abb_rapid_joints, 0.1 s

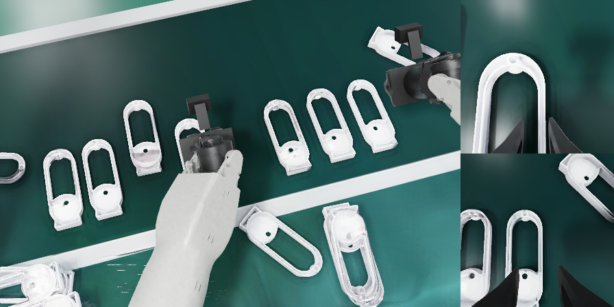R joints -41 -69 62 89 -93 -37 -22, 639 -460 119, 52 0 -85, 1 -100 1, 36. L joints 19 -6 -32 -72 43 45 -48, 659 -75 20, 58 0 -82, 1 -100 0, 22. Camera 166 -3 1008, 42 -11 -90, -25 -97 0
T_ROB_R: MoveAbsJ [-41.0,-69.0,62.1,89.3,-93.5,-36.9,-22.5], vmax, fine, tool0;
T_ROB_R: g_MoveTo 35.6;
T_ROB_L: MoveAbsJ [19.3,-5.7,-32.1,-72.2,43.0,44.9,-48.4], vmax, fine, tool0;
T_ROB_L: g_MoveTo 21.9;

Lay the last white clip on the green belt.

T_ROB_R: g_MoveTo 36.0;
T_ROB_L: MoveAbsJ [19.3,-5.6,-32.2,-72.5,43.3,45.1,-48.3], vmax, fine, tool0;
T_ROB_L: g_MoveTo 22.8;
